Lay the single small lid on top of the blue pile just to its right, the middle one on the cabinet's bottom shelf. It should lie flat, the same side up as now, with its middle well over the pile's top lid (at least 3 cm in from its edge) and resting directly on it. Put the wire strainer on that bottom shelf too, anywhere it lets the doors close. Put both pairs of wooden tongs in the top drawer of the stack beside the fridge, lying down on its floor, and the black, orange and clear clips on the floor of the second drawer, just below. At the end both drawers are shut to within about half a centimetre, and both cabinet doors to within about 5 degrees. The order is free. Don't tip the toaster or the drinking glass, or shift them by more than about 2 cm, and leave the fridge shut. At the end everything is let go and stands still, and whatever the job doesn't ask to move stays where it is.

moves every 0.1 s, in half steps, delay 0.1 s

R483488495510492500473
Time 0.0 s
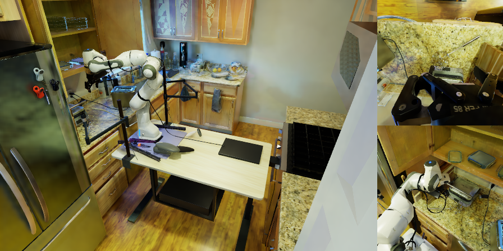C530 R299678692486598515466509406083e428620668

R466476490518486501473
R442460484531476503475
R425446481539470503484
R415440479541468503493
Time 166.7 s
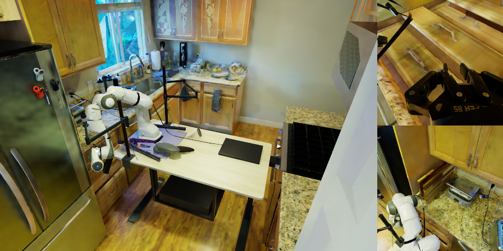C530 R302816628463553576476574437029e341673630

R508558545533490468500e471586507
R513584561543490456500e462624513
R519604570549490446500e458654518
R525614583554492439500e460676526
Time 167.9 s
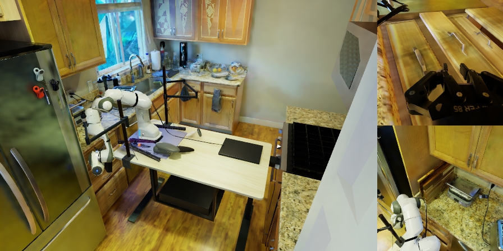C530 R305819636470545584496588452029e336681632

R495506497497498505500
R497506496
R498504498
hold
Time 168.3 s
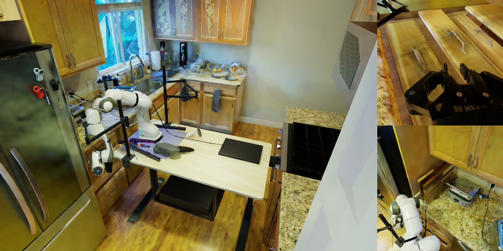C530 R304819636468545584494587451029e337681631

hold
hold
hold
hold
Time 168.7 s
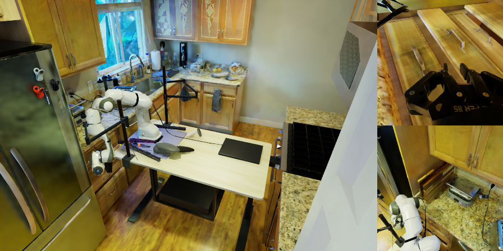C530 R304819636467545583494587451029e338681631

R512510488506506491500
R522520476513510483500
R529538493523508471500
R531556515532504462500
R530572543537500457500
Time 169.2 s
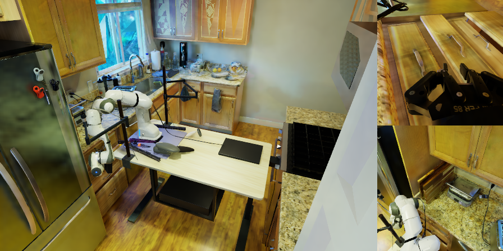C530 R307820635474544586499589454029e338684630

R528582566537498455500
R518566554528500464500
R513558550527500467500
R510546543523500469500
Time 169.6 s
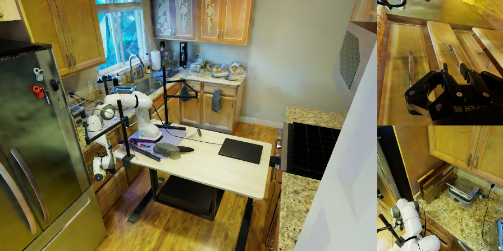C530 R312829643479535591517593468029e338695629

R507540541521500472500
R506536535520500476500
R508532533516502479500
R507528527515502481500
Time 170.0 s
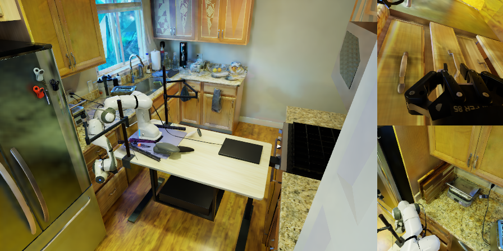C530 R313833649481530593528593476029e338702629

R506526523513502483500e508546501
R504522522513502483500e510542498
R504522520512502486500
R503522516512500486500
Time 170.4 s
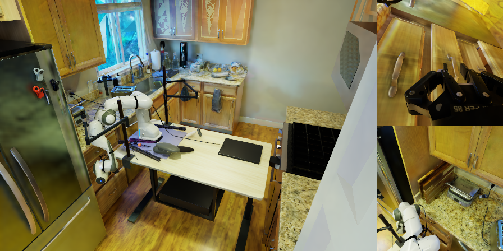C530 R314835652483527595533592480029e338705630

R504524513510500488500
R504522511508500488500
R503518508508500490500
R501516504507500493500
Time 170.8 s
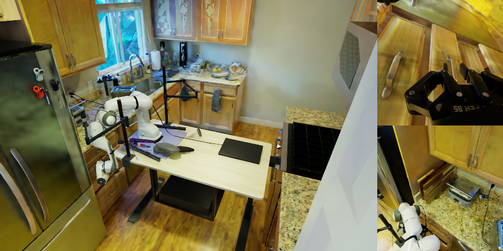C530 R315837654484526595537591482029e339707629

R500514502507500495500
R500512502505500495500
R500510502505500495500
R500508502506500497500
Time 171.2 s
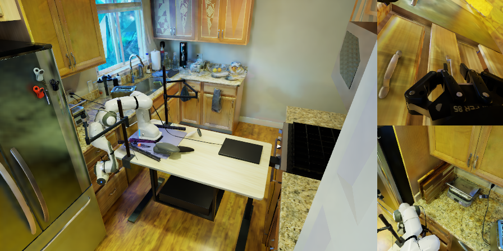C530 R315838655484525595539591483029e339708630

R500506500
R500504498
hold
hold
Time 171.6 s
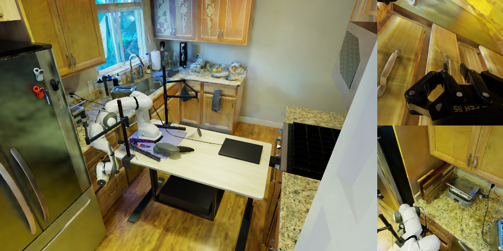C530 R315839655484523596540591485029e340711630

hold
hold
hold
hold
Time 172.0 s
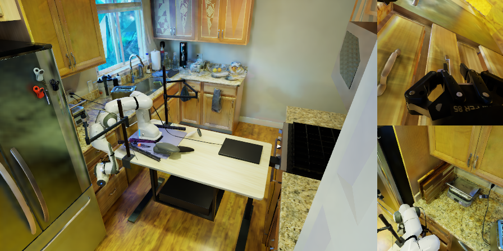C530 R315839655484523596540591485029e340712630

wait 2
Re478504524
Re462514548
Re453522565
R499508508
R502512510
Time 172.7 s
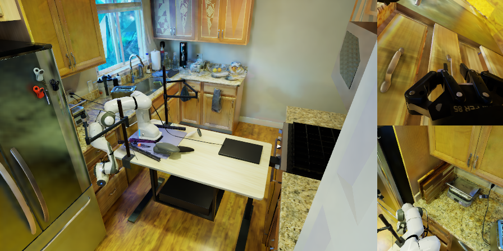C530 R315837654484523596541590486029e336712634

R503508506
R503500495
R502496487
R498494488
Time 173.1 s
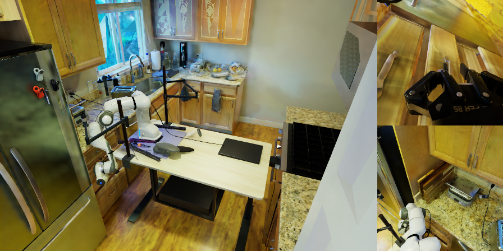C530 R315839656486524596540590484029e333714639

R495494493
R494496499
R492498501
R492498503
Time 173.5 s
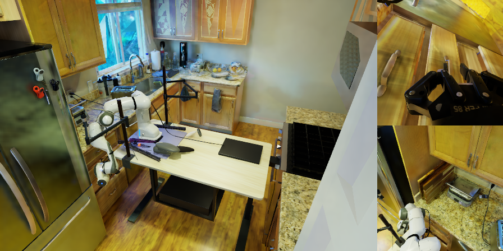C530 R316839655484523596540591485029e334714638

R494500503
R496500503
R499500504
hold
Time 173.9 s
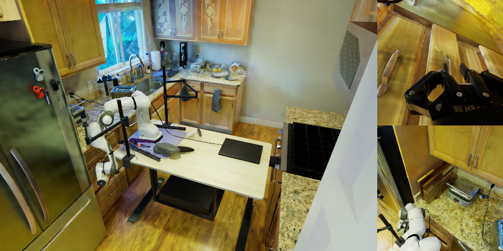C530 R315839655484523596539591485029e334714638

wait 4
R491506504
R481510507
R475514509
R479514506
